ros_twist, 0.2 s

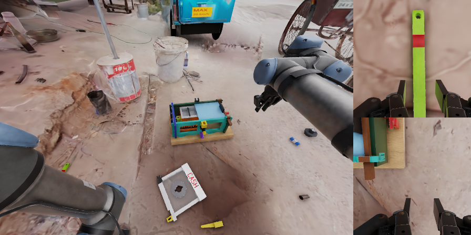R 571 -390 293, 1 0 -100, 18 -98 0, 32. L 225 712 59, 22 2 -97, 6 -100 -1, 40. Camera 94 4 750, 66 6 -75, 6 -100 -3

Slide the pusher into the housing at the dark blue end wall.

right_twist: {linear: {x: 0.000, y: 0.000, z: 0.000}, angular: {x: 0.00, y: 0.00, z: 0.00}}
right_gripper: {position: 0.032}
left_twist: {linear: {x: 0.019, y: 0.004, z: -0.094}, angular: {x: 0.00, y: -0.02, z: 0.00}}
left_gripper: {position: 0.040}
